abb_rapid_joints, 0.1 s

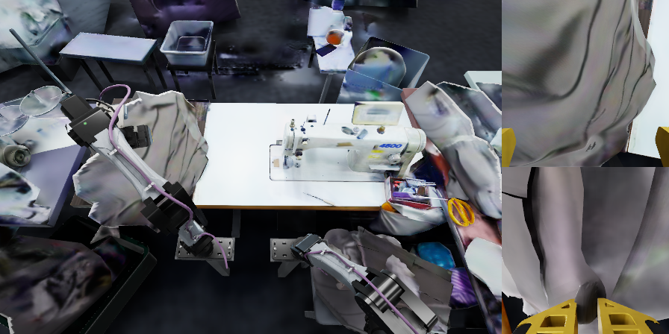R joints -143 131 72 -58 -40 -46, -159 -423 -38, 66 -30 -69, -68 16 -72, 9. L joints 48 88 106 -81 19 31, 259 379 312, 53 10 -84, 21 -98 1, 93. Camera -181 -15 934, 49 3 -87, 2 -100 -2
T_ROB_R: MoveAbsJ [-142.7,130.6,71.9,-57.9,-39.7,-45.8], vmax, fine, tool0;
T_ROB_R: g_MoveTo 9.0;
T_ROB_L: MoveAbsJ [48.2,87.8,106.3,-81.3,19.0,31.3], vmax, fine, tool0;
T_ROB_L: g_MoveTo 93.0;

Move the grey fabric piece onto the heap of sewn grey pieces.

T_ROB_R: MoveAbsJ [-142.8,130.0,70.6,-57.6,-37.9,-45.3], vmax, fine, tool0;
T_ROB_R: g_MoveTo 0.0;
